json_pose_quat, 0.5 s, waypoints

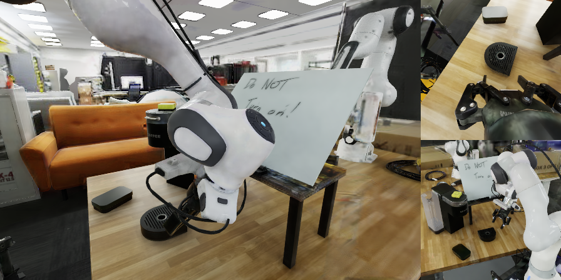R 501 -134 57, -1 58 -82, 100 4 1, 88. Camera 195 -475 405, 75 60 -28, 63 -78 0
{"arm": {"position": [0.501, -0.134, 0.057], "rotation": [0.214, -0.657, -0.690, -0.214], "gripper": 0.088}}

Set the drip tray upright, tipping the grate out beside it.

{"arm": {"position": [0.496, -0.116, 0.020], "rotation": [0.216, -0.663, -0.685, -0.210]}}
